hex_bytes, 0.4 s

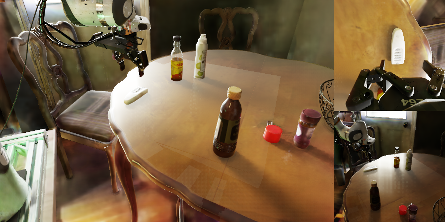R -133 372 825, 5 99 14, -85 -3 52, 88. Camera 485, 0 55 83, 100 0 0

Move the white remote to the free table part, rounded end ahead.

7FF81489781E7F2755000
